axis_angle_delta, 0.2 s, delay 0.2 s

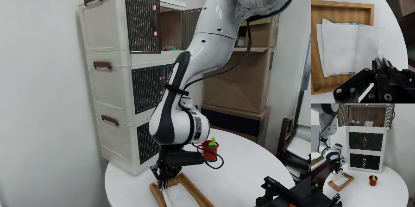R 495 237 101, 3 24 -97, 6 97 24, 9. Camera 14 494 589, 85 -44 -29, -47 -88 -6

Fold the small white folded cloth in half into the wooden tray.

position: -0.1 0.1 0.2; rotation: -0.42 0.90 -0.12 0.6; gripper: 0.0
